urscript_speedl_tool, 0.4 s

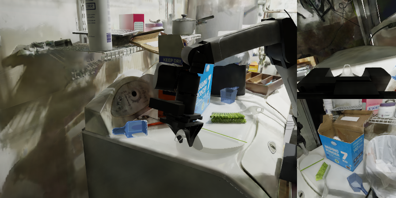R 111 336 612, -15 97 -19, -74 1 67, 29. Camera 403, 0 32 95, 100 0 0

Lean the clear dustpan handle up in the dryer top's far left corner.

speedl(in_tool([0.013, 0.005, -0.056, -0.04, 0.17, 0.14]), a=5)
rq_move(255)
